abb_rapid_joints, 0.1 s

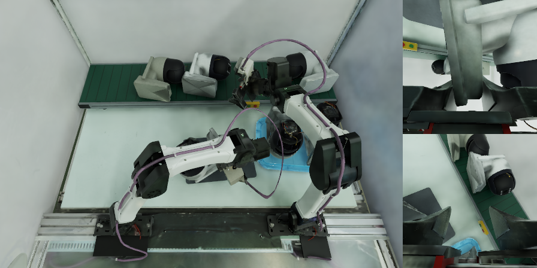R joints 14 98 79 -13 -39 -35, 440 -98 227, 49 78 -40, 87 -43 22, 85. L joints -70 123 110 -81 -36 80, 259 -22 157, 53 25 -81, -48 88 -4, 39. Camera -175 8 951, 51 2 -86, 1 -100 -2
T_ROB_R: MoveAbsJ [13.6,97.5,79.4,-12.9,-39.4,-34.7], vmax, fine, tool0;
T_ROB_R: g_MoveTo 85.4;
T_ROB_L: MoveAbsJ [-69.5,123.5,110.5,-81.1,-35.7,80.1], vmax, fine, tool0;
T_ROB_L: g_MoveTo 39.3;

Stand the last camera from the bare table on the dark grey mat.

T_ROB_R: g_MoveTo 86.1;
T_ROB_L: MoveAbsJ [-70.5,124.1,110.6,-79.7,-39.4,83.2], vmax, fine, tool0;
T_ROB_L: g_MoveTo 0.0;
